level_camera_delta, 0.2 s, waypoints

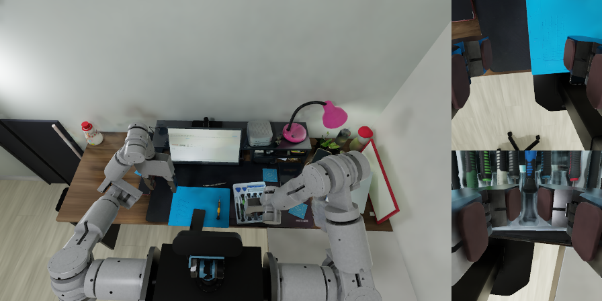R 168 1308 487, -3 99 17, 100 2 5, 30. L -295 1127 551, 0 100 0, 99 0 -16, 98. Camera 1334, 1 82 57, 100 -1 0

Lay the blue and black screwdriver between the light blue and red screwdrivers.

R503500505500501500499 L499500500501501500496
